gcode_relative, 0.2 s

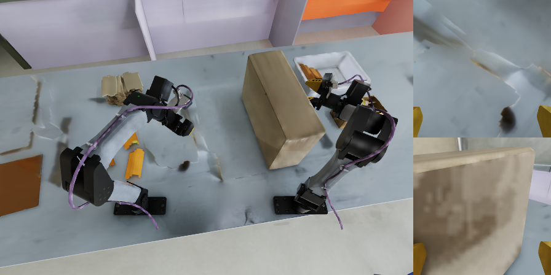R 416 -348 206, 57 82 -6, 82 -57 -3, 93. L 279 153 185, 32 -35 -88, -66 -75 6, 93. Camera -189 40 879, 50 1 -87, 0 -100 -1

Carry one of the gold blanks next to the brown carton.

T1 G91 G1 X0.0 Y0.0 Z0.0 A0.0 B0.0 C0.0 S93.0
T2 G91 G1 X-8.1 Y16.3 Z-10.3 A1.4 B1.4 C1.9 S93.0
